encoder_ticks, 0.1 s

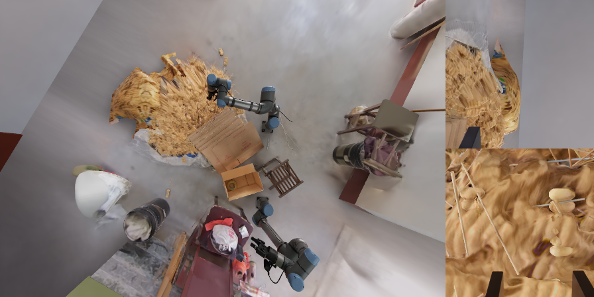R joints -94 -118 -48 -100 94 205, 690 -636 391, 7 6 -100, 49 87 8, 43. L joints 53 -118 57 -284 76 82, 288 502 735, 89 -37 -26, 26 -5 96, 72. Camera 536 -86 1701, 0 -4 -100, -100 -8 0
982,707,1496,908,3112,4379,43,2654,705,2701,-1180,2912,2981,72

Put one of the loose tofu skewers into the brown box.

982,707,1496,908,3112,4379,44,2727,771,2657,-1110,2915,2888,72
